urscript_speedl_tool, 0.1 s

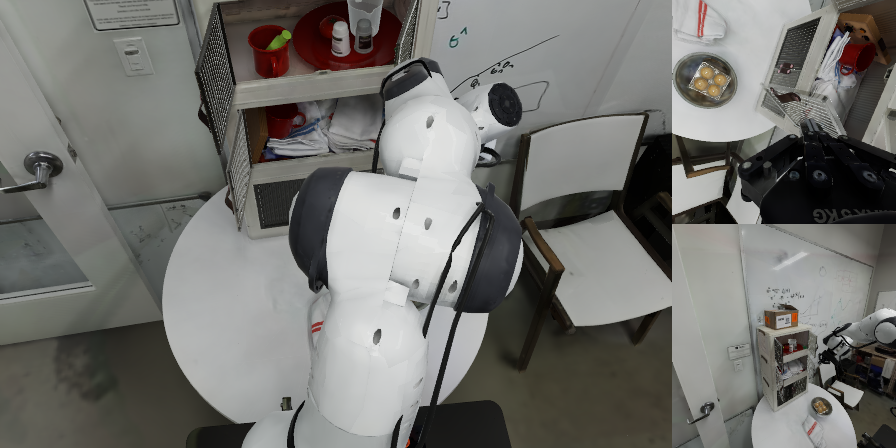R 150 869 782, -30 84 46, -46 -55 70, 0. Camera 1389, 0 83 56, 100 0 0

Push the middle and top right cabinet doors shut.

speedl(in_tool([0.058, 0.082, 0.057, 0.00, -0.07, 0.07]), a=5)
rq_move(254)
